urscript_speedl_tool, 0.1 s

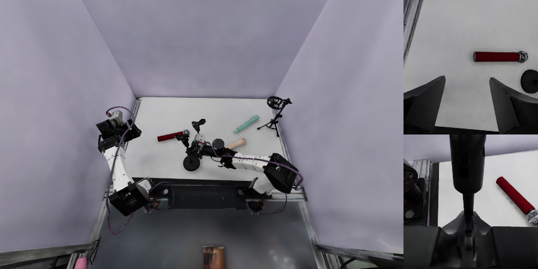R -88 773 356, -98 9 20, 20 3 98, 11. L -396 736 453, 1 60 80, 94 -28 19, 66. Camera 978, -1 86 51, 100 1 0

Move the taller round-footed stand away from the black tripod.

speedl(in_tool([-0.019, -0.015, 0.244, -0.81, -0.07, -0.01]), a=5) # right
rq_move(255) # right
speedl(in_tool([0.000, 0.000, 0.000, 0.00, 0.00, 0.00]), a=5) # left
rq_move(71) # left
